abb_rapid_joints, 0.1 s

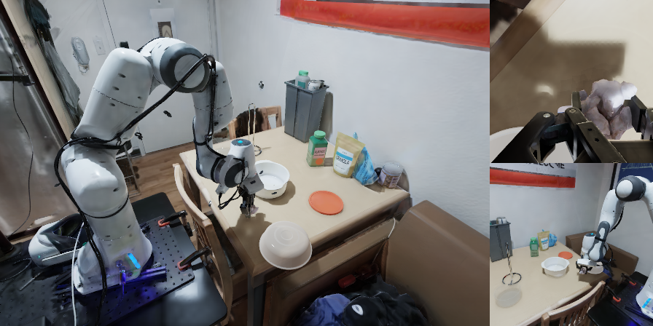R joints 6 34 -5 -140 -18 178 67, 475 25 56, 8 -4 -100, 75 66 3, 48. Camera 56 -615 847, 43 70 -58, 85 -53 0
MoveAbsJ [5.7,34.3,-4.6,-139.6,-18.2,178.4,67.4], vmax, fine, tool0;
g_MoveTo 48.1;

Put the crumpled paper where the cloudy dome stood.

MoveAbsJ [8.0,39.7,-6.4,-135.4,-17.2,180.1,69.4], vmax, fine, tool0;
g_MoveTo 7.8;
